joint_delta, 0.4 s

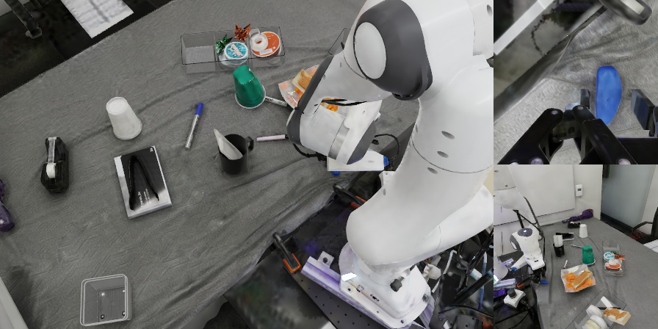R joints -23 14 3 -166 49 182 -29, 257 -160 24, 0 -1 -100, 66 75 0, 44. Camera 14 371 1055, 35 -29 -89, -65 -76 -1

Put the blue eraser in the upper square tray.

R447526546513512516476501
